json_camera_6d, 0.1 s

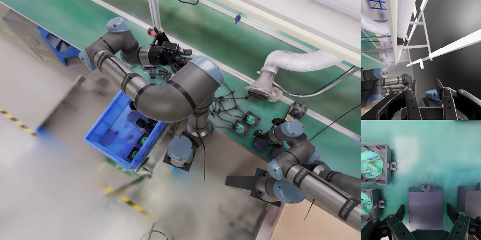R 483 126 1057, 1 30 95, 84 52 -17, 87. L 39 -235 663, 88 17 -44, -37 -32 -87, 44. Camera 1239, 0 -30 -96
{"right": {"position": [0.483, 0.126, 1.057], "rotation": [0.541, -0.803, 0.249, 0.841, 0.515, -0.166], "gripper": 0.087}, "left": {"position": [0.039, -0.235, 0.663], "rotation": [0.289, -0.933, 0.216, -0.374, -0.318, -0.871], "gripper": 0.044}}

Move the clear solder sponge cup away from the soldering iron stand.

{"right": {"position": [0.491, 0.101, 1.013], "rotation": [0.541, -0.817, 0.199, 0.841, 0.517, -0.162], "gripper": 0.087}, "left": {"position": [0.040, -0.235, 0.663], "rotation": [0.289, -0.933, 0.216, -0.374, -0.318, -0.871], "gripper": 0.044}}
